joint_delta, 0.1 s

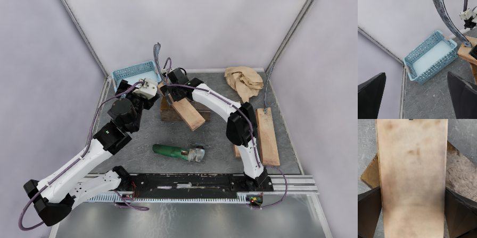R joints 42 126 115 -37 7 5, 426 62 145, 56 36 -74, 56 -83 1, 81. L joints -41 53 53 2 -41 35, 307 201 367, 100 -2 0, -1 -82 -57, 86. Camera -113 13 855, 49 3 -87, 1 -100 -3

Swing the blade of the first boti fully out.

R461490508467377359459
